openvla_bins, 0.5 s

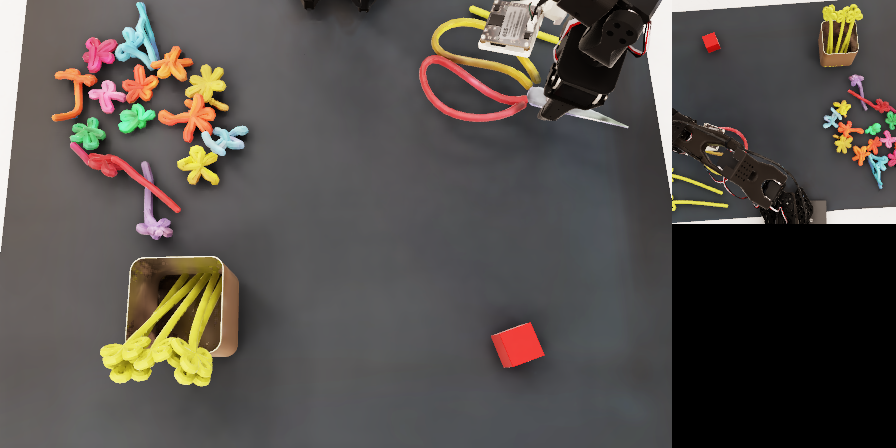R 199 -110 566, -3 23 97, 37 -90 23, 16. Camera 561, 0 -24 -97

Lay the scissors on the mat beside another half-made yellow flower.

131 131 142 126 130 126 0
